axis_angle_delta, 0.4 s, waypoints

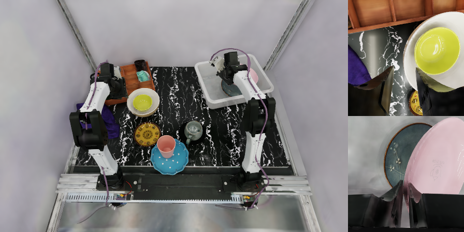R 539 -280 148, 62 -8 -78, 52 -70 49, 7. L 430 308 142, 53 -10 -84, 11 -98 19, 31. Camera -186 23 975, 51 1 -86, 1 -100 -1

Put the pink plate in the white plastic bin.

right position: 0.5 -1.2 -9.5; rotation: 0.56 -0.52 -0.64 3.2; gripper: 0.0
left position: 0.0 0.0 0.0; gripper: 3.2
